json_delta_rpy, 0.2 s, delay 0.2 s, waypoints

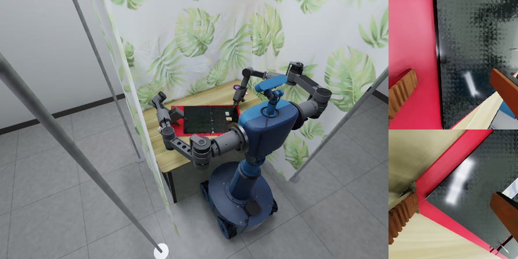R 464 -179 34, -15 33 -93, -41 84 37, 68. L 481 290 40, -14 -61 -78, -32 -72 62, 68. Camera -444 649 1166, 57 -28 -78, -44 -90 0

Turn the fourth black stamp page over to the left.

{"right": {"position": {"x": -1.5, "y": 2.5, "z": -1.5}, "rotation": {"roll": -0.1, "pitch": 0.2, "yaw": -0.5}}, "left": {"position": {"x": 0.5, "y": 1.6, "z": -1.9}, "rotation": {"roll": 0.0, "pitch": 0.1, "yaw": -0.4}}}
